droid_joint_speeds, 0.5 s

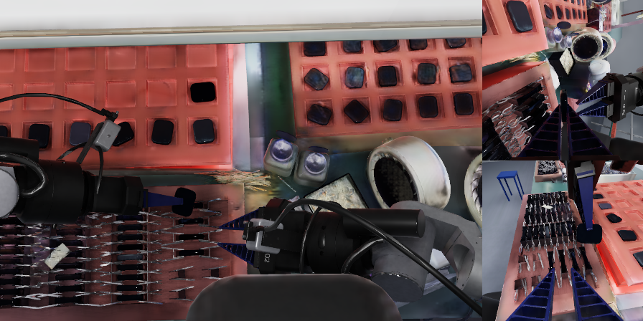R joints -23 -58 54 -131 -65 30 -120, 219 33 105, 11 88 -47, 99 -12 0, 24. L joints -8 54 -13 -110 105 67 83, 275 106 116, 5 -85 -53, -14 -53 84, 9. Camera 142 9 1062, 20 0 -98, -2 -100 0

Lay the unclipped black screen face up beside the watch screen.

[-0.01, 0.14, -0.09, 0.06, 0.09, 0.00, 0.15, 0.77, 0.00, 0.00, 0.00, 0.00, 0.00, 0.00, 0.00, 1.00]
